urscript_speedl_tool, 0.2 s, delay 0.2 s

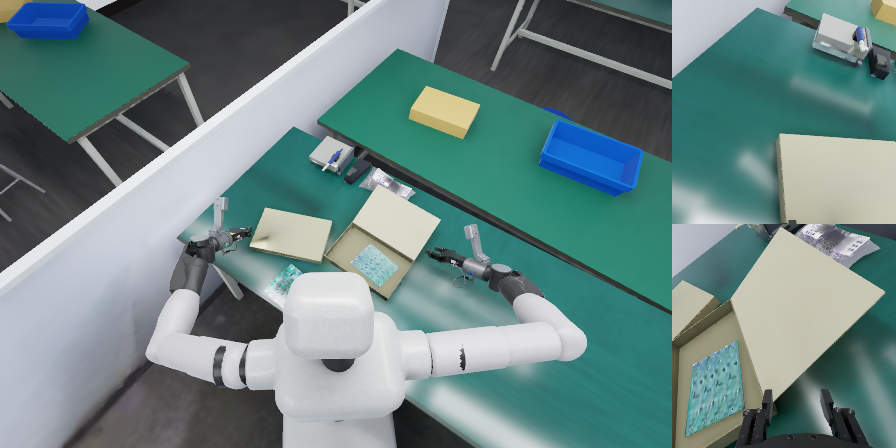R 366 1173 609, -62 50 61, 79 44 44, 46. L -335 1188 712, 37 65 67, 93 -25 -27, 0. Camera 1256, 0 85 53, 100 0 0

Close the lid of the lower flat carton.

speedl(in_tool([0.010, 0.014, 0.010, 0.00, 0.01, 0.03]), a=5) # right
rq_move(94) # right
speedl(in_tool([0.006, -0.005, 0.004, 0.04, 0.02, -0.02]), a=5) # left
rq_move(255) # left
